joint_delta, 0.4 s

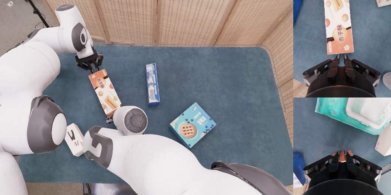R joints 30 30 16 -129 42 184 107, 458 146 48, 24 34 -91, -48 85 19, 14. L joints 6 53 1 -74 -7 113 115, 681 307 44, -23 -13 -96, -50 87 0, 14. Camera 262 -13 864, 35 5 -94, 13 -99 0

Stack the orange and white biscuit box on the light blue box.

R540529454558492476512501 L490460497431498540496501
